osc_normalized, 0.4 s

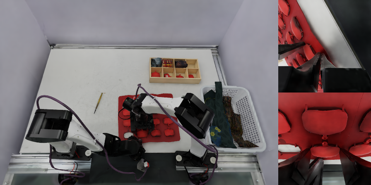R 121 -39 21, -2 -3 -100, 13 -99 3, 53. L 69 -30 21, 27 -66 -70, -60 45 -66, 0. Camera -184 -25 944, 51 1 -86, 5 -100 1

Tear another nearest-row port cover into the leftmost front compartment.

[-0.001, 0.005, 0.140, 0.011, -0.003, 0.000, 0.01, -0.002, 0.011, -0.013, 0.019, -0.002, 0.001, 1.00]
